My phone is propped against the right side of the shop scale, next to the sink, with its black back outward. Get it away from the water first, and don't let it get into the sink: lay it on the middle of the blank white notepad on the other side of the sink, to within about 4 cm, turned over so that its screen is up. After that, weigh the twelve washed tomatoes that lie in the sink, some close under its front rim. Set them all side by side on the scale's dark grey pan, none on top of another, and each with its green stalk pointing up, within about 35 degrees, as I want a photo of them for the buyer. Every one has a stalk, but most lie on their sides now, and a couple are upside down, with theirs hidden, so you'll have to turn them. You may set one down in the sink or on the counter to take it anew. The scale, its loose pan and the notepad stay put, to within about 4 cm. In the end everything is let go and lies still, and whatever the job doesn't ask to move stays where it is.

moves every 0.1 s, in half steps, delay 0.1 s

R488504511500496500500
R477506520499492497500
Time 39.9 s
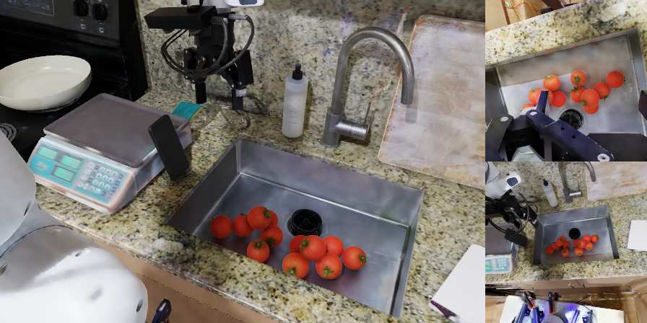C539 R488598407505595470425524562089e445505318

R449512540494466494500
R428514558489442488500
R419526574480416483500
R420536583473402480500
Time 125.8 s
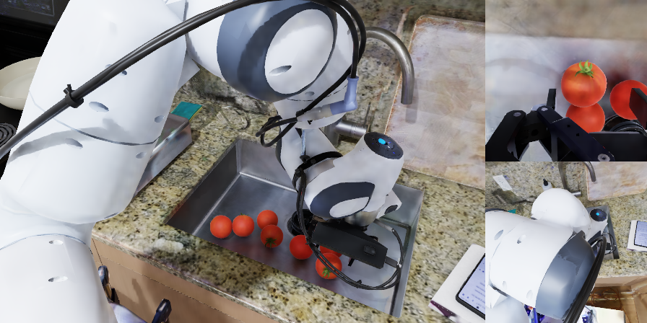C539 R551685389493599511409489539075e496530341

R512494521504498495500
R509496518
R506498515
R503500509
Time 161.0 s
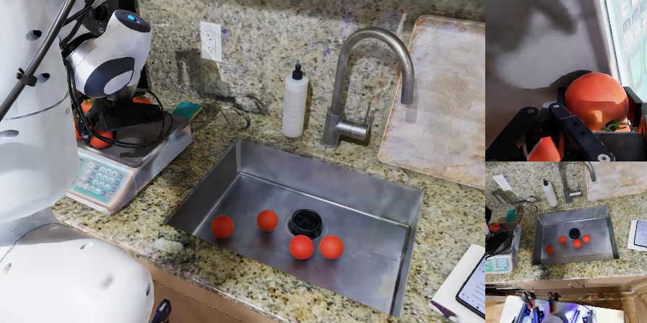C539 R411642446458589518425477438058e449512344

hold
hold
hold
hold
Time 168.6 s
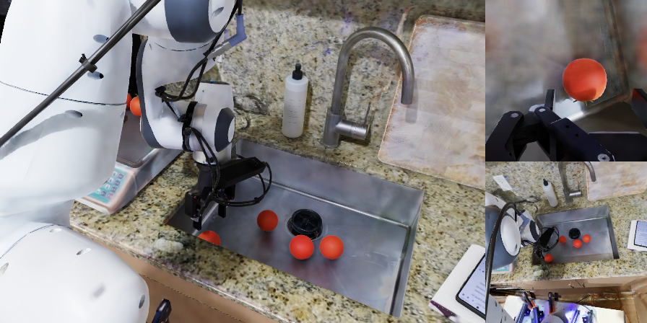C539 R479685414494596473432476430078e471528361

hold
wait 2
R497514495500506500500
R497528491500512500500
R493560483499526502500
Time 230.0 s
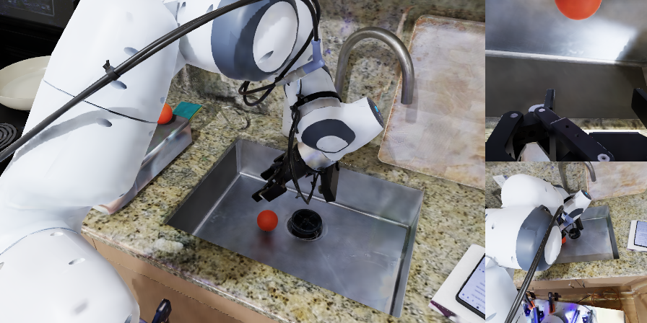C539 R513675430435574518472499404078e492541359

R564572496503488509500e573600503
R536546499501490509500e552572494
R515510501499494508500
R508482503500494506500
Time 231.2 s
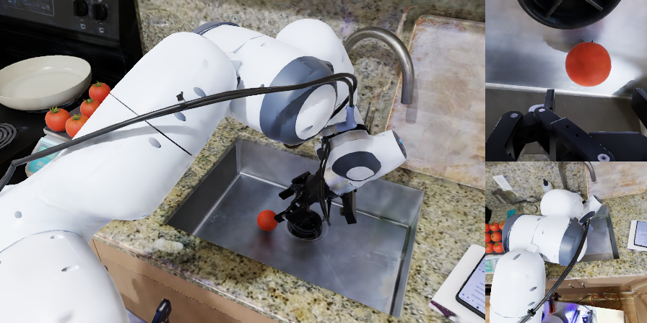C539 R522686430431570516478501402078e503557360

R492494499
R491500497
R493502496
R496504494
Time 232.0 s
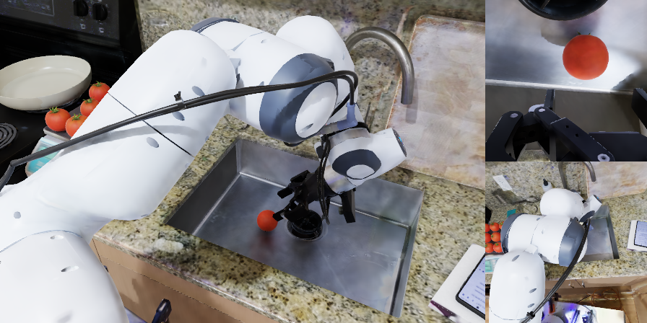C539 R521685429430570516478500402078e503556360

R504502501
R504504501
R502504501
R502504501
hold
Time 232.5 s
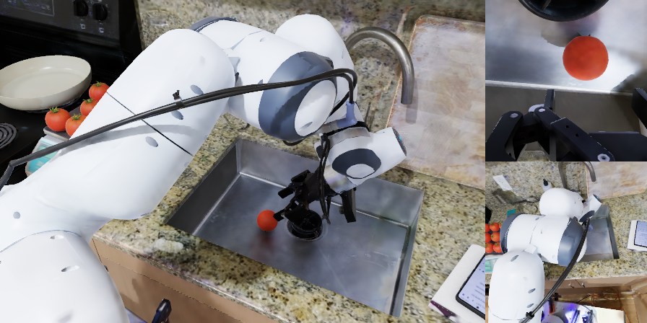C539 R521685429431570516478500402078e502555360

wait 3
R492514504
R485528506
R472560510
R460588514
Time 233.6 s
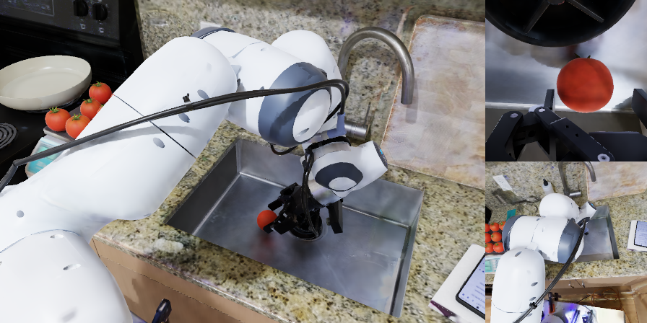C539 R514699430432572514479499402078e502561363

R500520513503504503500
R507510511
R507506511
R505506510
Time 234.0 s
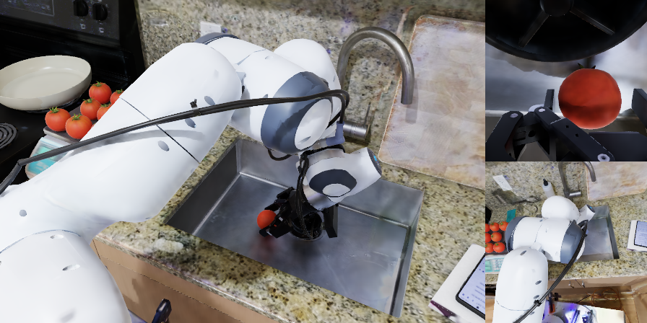C539 R513701430432572515478499403078e503563363

R504506512
R504506512
R505506510
R506508506
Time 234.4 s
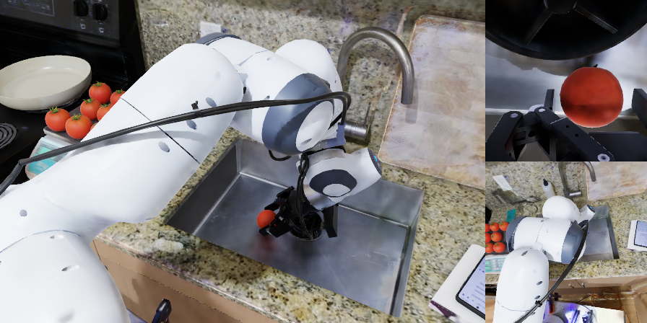C539 R513701431432571516478500403078e504563363

R504508506
R501506503
R499504502
hold
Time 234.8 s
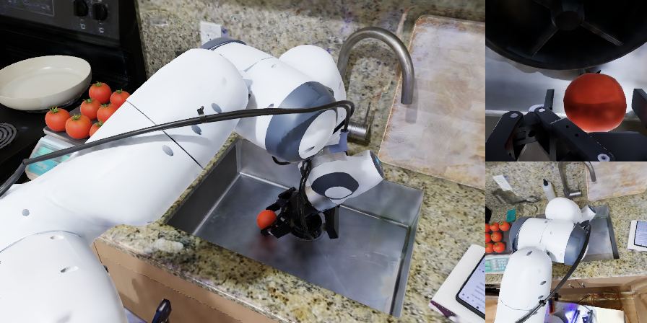C539 R514702431431571516477500403078e505565362

hold
R498496499
R498496499
R497496497
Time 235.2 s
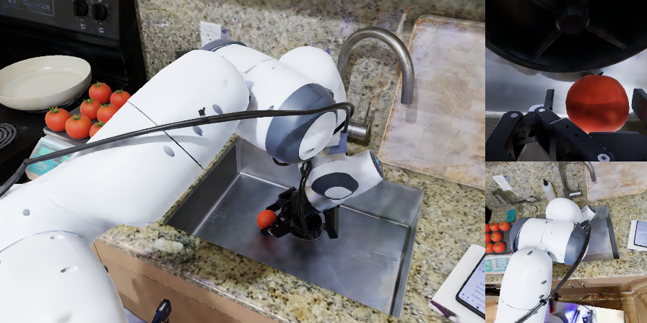C539 R514702432431571516477500403078e505565362

R497496497
R497496497
R497496497
R497496497
R499496497
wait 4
R501498498500498500460
R501498498500498500460
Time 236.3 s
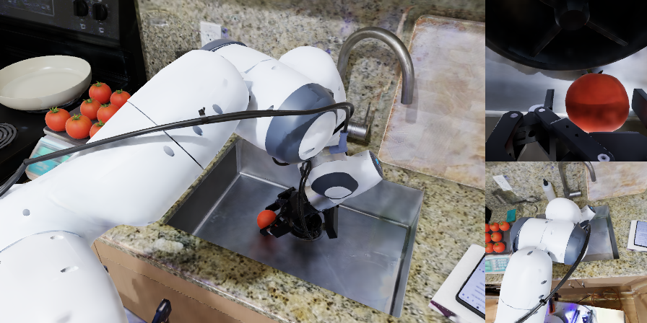C539 R513702431431570516477500403071e505565362

R501498498500500500460
R503498499500500500460
R500498500500500500460
R500498500500500500460
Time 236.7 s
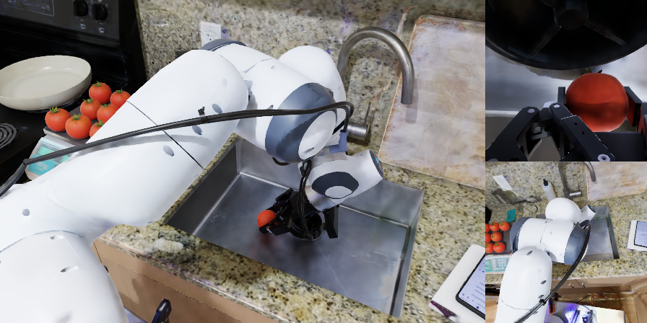C539 R514702431431571516477500403057e505565362

R500498500500500500460
R500500500500500500460
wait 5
R500498500
R500492500
R503484499
R508450496
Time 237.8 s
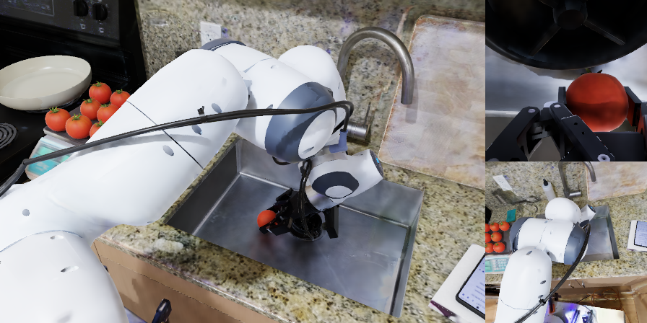C539 R514702431431571516478500403057e504564362

R511418491
R506378477492502487490
R495350463484504472490
R480344447473506455490e393302454
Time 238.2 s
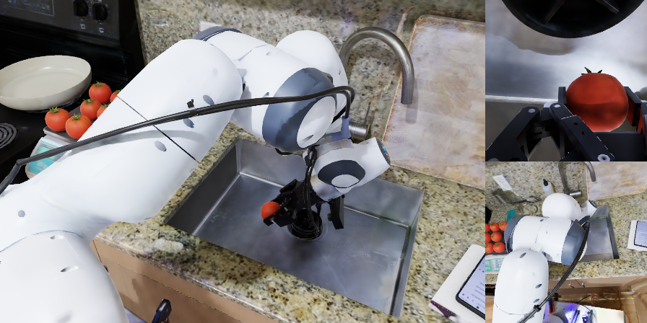C539 R517689431433573514477498403057e500554360

R465348440467508441490e361296448
R457362431464510429490
R454374424464512425490
R459390413466512424490
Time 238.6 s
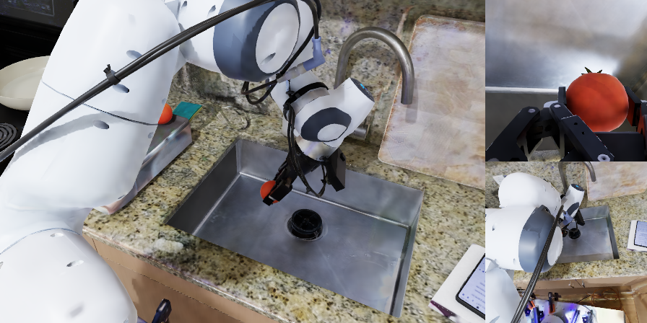C539 R514668425458591500472487405057e484531355

R465400408471514423490
R479428398475514422490
R489452393477514423490
R503494400481512424490
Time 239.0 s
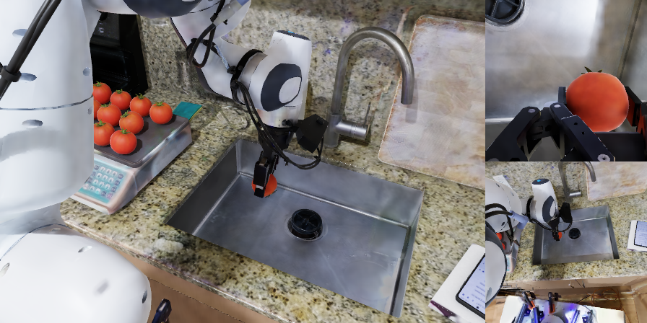C539 R512655412496598482461482410057e466516346

R514528414482512427490
R523564438486510428490
R529588457486508428490
R534618480487506430490
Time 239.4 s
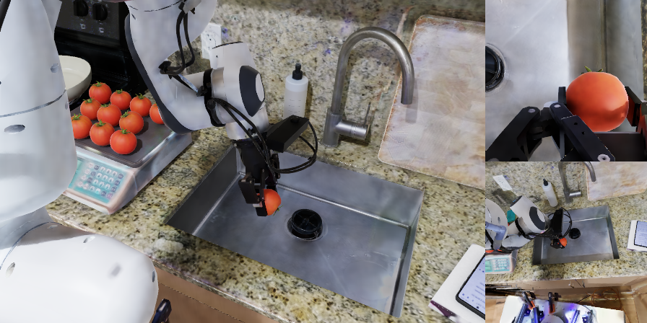C539 R516658398533589468450488414057e460515346

R540644494488506433490
R539672504491504451490
R540690513493502464490
R534682519497500478490
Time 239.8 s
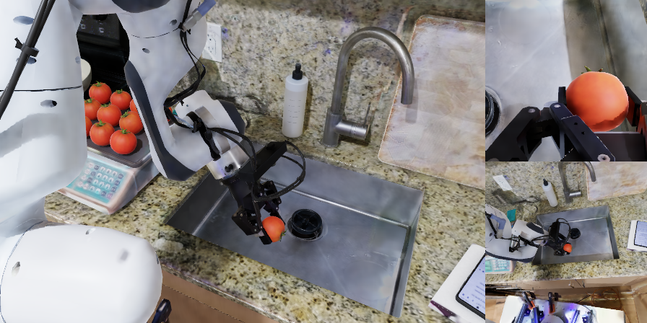C539 R520680393556573461445498417057e459528364

R528668524499498489490e521642614
R517632525e522610579
R508600526
R500570525505498504490
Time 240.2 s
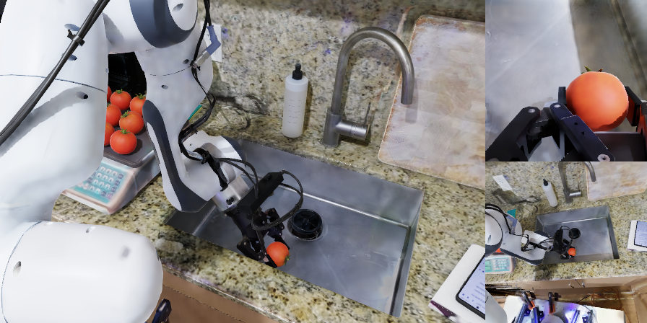C539 R523695393560569459445499417057e459541376

R497550522507498504490
R494538519506498506490
R491532514506498506490
R490530511504498506490
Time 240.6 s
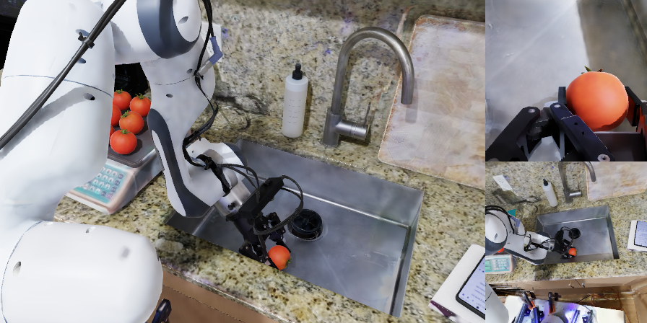C539 R524697395561568460445500417057e460545379

R488530511504498508490
R488530511504498508490
R491528508504498506490
R494520504
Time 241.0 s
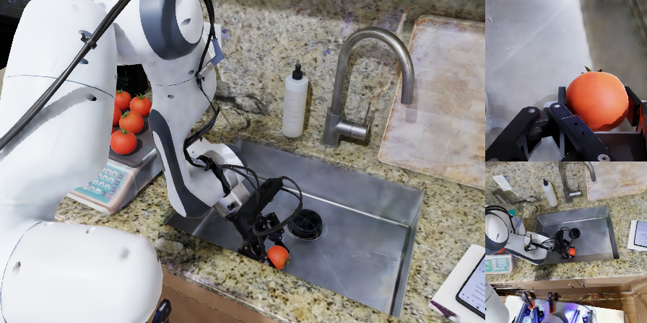C539 R523700396560570461446500416057e460546379

R497510501
hold
hold
hold
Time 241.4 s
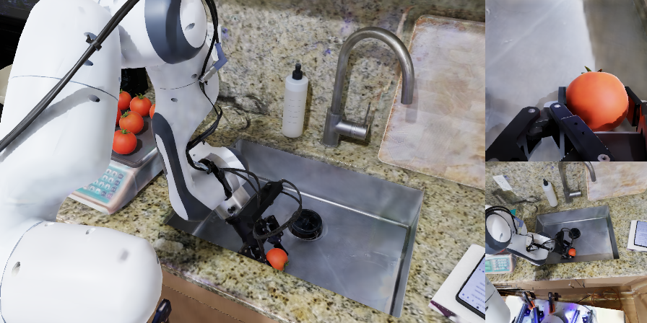C539 R523701396559571462446500416056e461547380

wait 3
R498498499500500500520
R498498499500500500520
R500498500500500500520
R500498500500500500513
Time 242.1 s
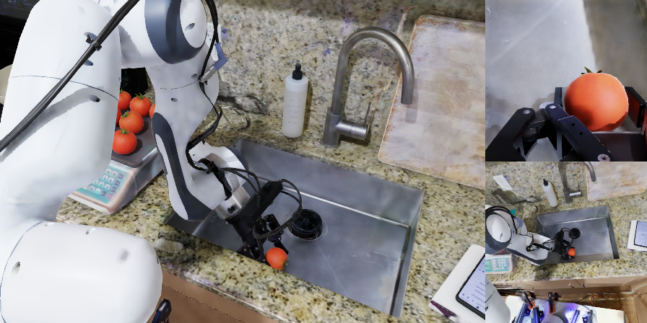C539 R523701396559571462446500416075e461547380

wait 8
R498492499
R496486501
R488462504499502508500
R480440508498502518500
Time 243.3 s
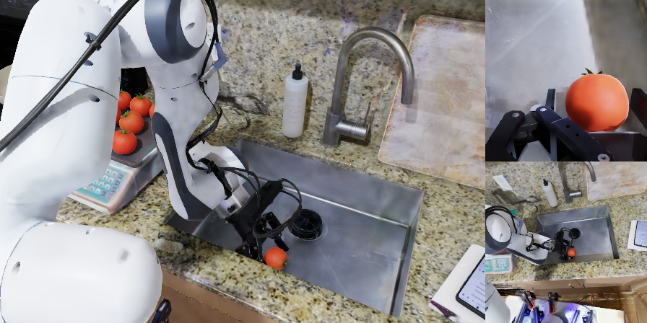C539 R523701397559571463446501416076e462545378

R475426505501504540500
R473416498501504559500
R478416491507504574500
R484420486512502580500
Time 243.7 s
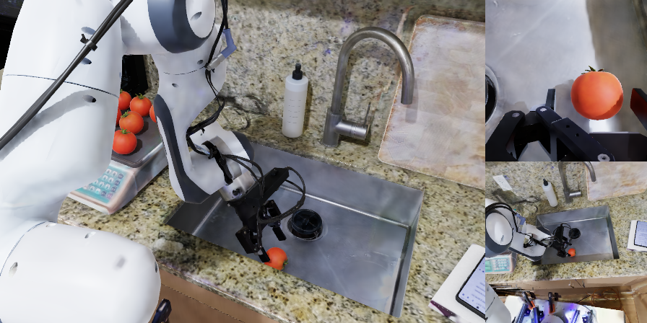C539 R520692400542582462445490417076e468537370

R489428484518498580500
R487438483523496577500
R490454486529494573500
R496466488533494572500
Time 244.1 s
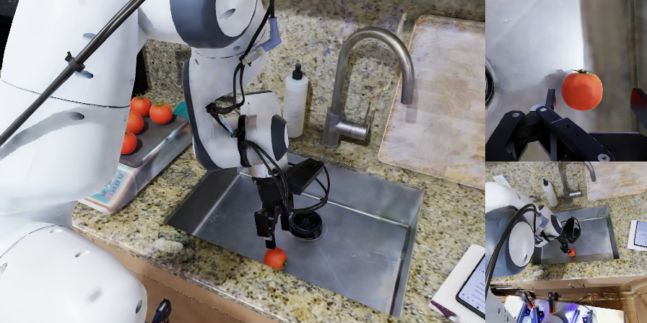C539 R522681399504596473452478415076e481527353

R503484492538494569500
R506498496541494568500
R499514502539494561500
R494528513539494555500
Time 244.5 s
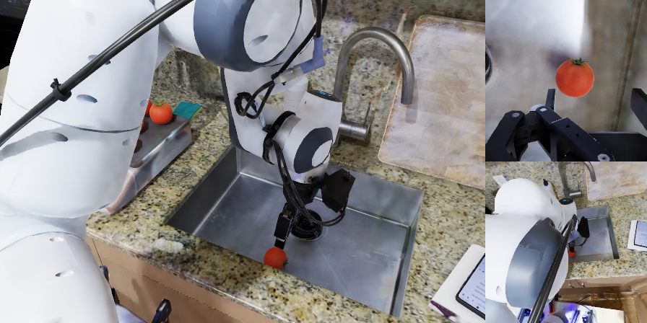C539 R525678396475596491459481411076e491527342

R484540522530496542500
R477548526523496533500
R477538526515496524500
R477526526511496516500
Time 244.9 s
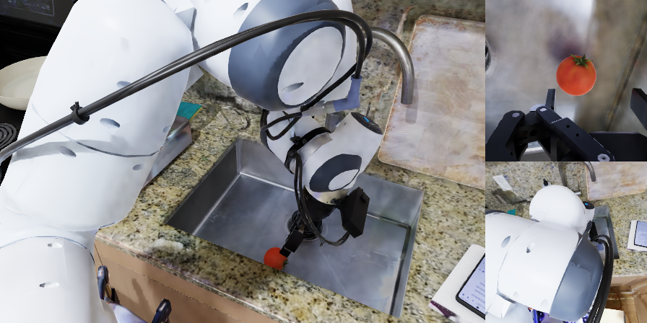C539 R525683396464593500462485409076e498530338

R482514523508498513500
R487506521505498510500
R488502517506498508500
R489504515506500508500
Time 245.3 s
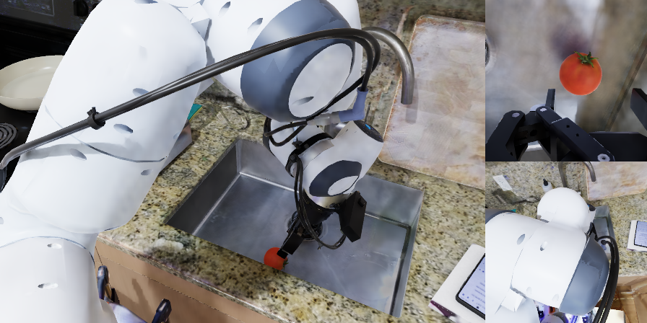C539 R524684397462593501463486408076e500532338

R490504511504500508500
R494506506502500507500
R497504503
hold
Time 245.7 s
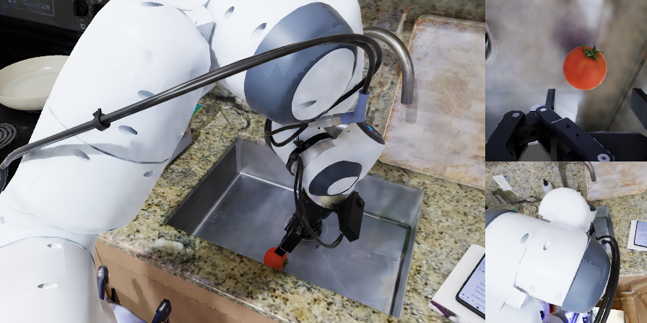C539 R523685399459591502464486408076e501533339

hold
hold
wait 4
R497512495501506503500
R494526494503510505500
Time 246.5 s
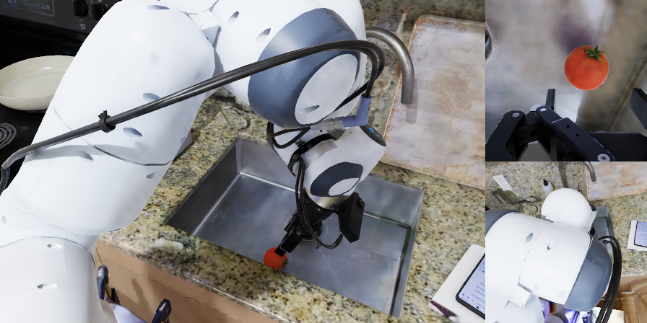C539 R523685399458591503463486408076e502535338

R483558494508526515500
R474586496514538521500
R475598498511532516500
R477598499508520509500
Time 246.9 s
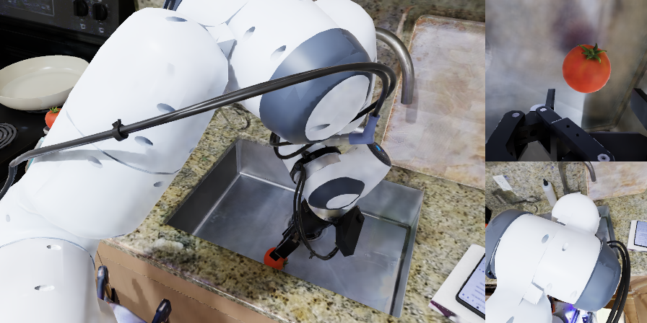C539 R520692398451586512452485413076e506538337

R484576505504508501500
R491548516
R498526518
R506512513
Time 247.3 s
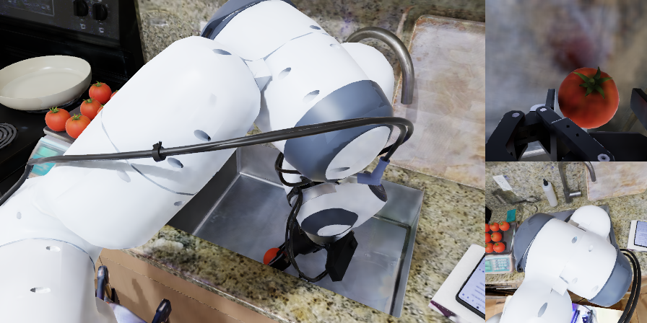C539 R516701398449585515450485415076e512545336

R508508507
R507510504
R505510504
R504510501
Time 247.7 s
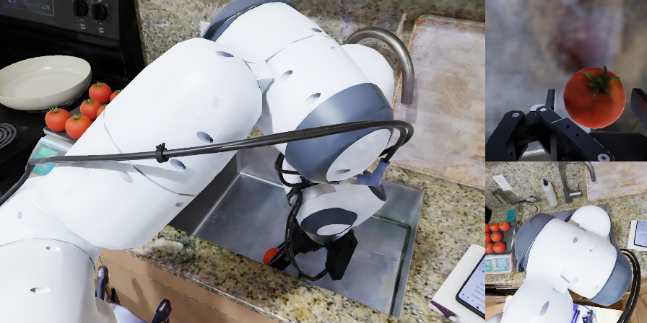C539 R517701399450585516449486415076e512546336

R500508500
R499506497
R499504496
R500502494
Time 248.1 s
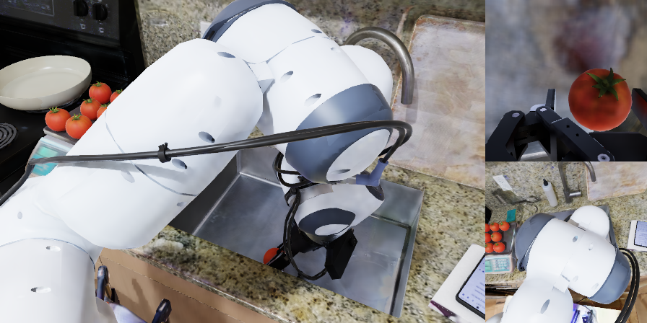C539 R517702399451586516449487415076e512546337

R500500494
R500500494
R499500496
hold
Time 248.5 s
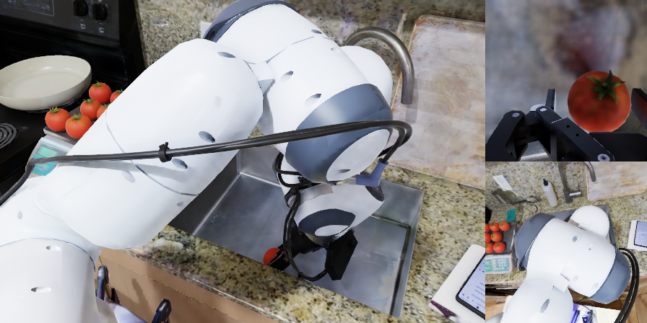C539 R518702399451586516449487415076e512546337

hold
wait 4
R501498498500500500460
R501498498500500500460
R501498498500500500460
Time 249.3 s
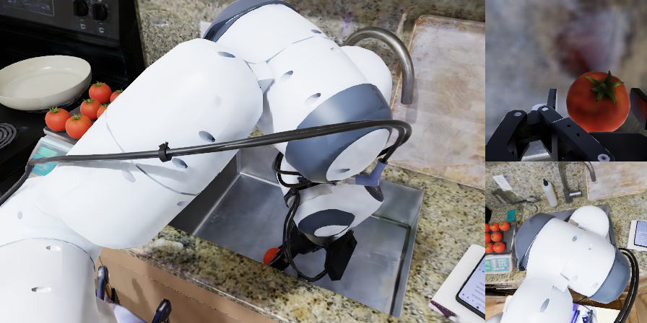C539 R517702399451586516449487415061e512546337

R501498498500500500460
R500498500500500500460
R500498500500500500460
R500498500500500500460
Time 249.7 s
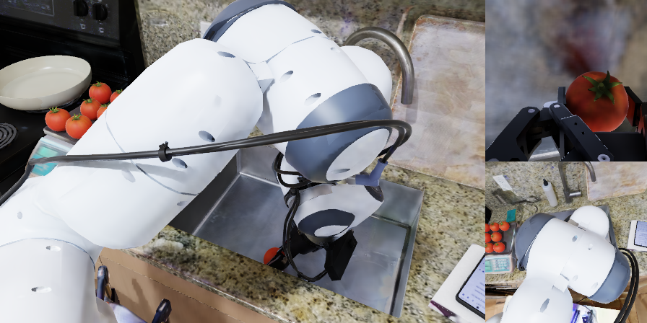C539 R517702399451586516449487415057e512546337

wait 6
R503490499
R504482499
R497446509499504502490
R490412518497508503490
R447388546484532511490
R406376568472556520490
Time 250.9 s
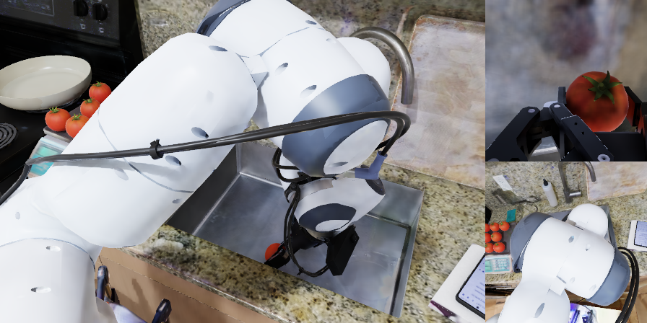C539 R516693403451586517443484420057e507540337

R377382579458580530490
R367394578448594537490
R372400574442602542490
R383400569439606543490
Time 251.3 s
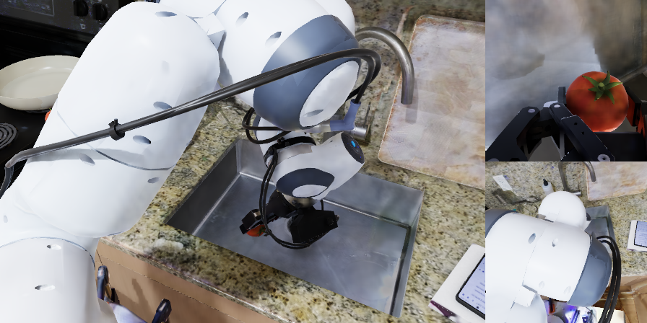C539 R498679415446582520419457460057e498531340

R395392564436608546490
R399386564436606548490
R402378562435604550490
R403372563434602552490
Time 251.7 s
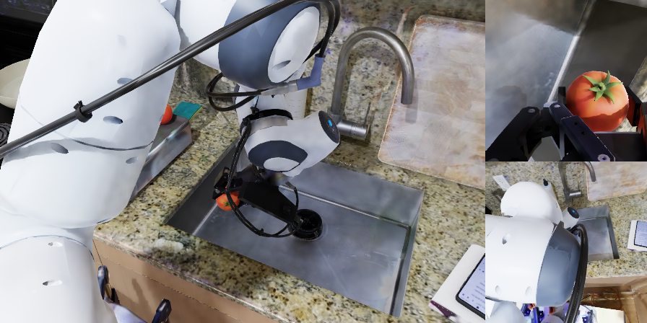C539 R485667424441577525424437513057e488524342

R402370562432598553490
R402368560431596555490
R402370562431594557490
R402370562430594559490
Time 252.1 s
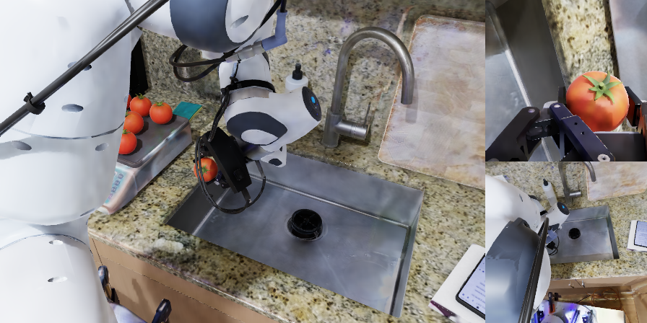C539 R472651433436570530461436566057e477518340

R399376564429590563490
R396382565428588565490
R381404574430584565490
R367424583432578566490
